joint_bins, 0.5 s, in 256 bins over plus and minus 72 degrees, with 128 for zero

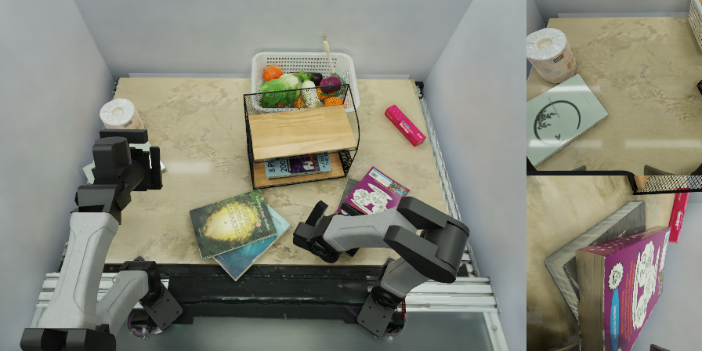R joints 4 91 31 -49 56 21, 166 -282 49, 63 -57 -53, 41 -33 85, 73. L joints 46 49 49 -40 0 1, 250 309 191, 76 0 -65, 0 -100 0, 60. Camera -158 14 939, 49 0 -87, 1 -100 1

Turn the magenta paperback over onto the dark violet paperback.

129 129 129 126 129 130 96 121 134 137 113 139 106 204
